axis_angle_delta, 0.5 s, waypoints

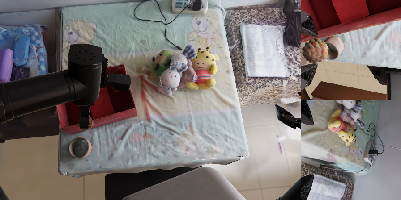R 367 -441 225, 75 32 -58, 38 -92 -2, 92. L 354 234 175, -49 24 -84, -87 -4 49, 53. Camera 179 25 992, 28 -2 -96, -9 -100 0

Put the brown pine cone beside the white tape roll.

left position: -4.0 -2.8 -0.8; rotation: 0.00 0.00 -1.00 35.9; gripper: 1.3
